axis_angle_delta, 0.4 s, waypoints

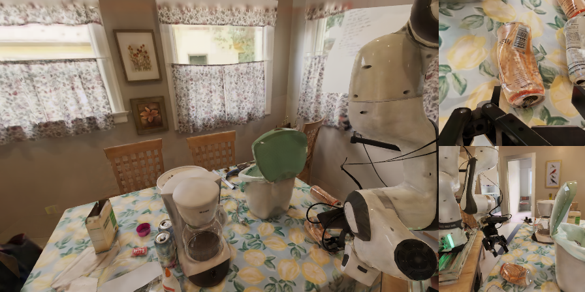R 267 -137 98, 40 -63 -67, -68 -69 25, 80. Camera 224 479 662, 64 -68 -36, -75 -66 -7

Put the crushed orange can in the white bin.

position: 0.7 -1.4 -0.9; rotation: -0.61 -0.73 0.31 3.3; gripper: 8.0
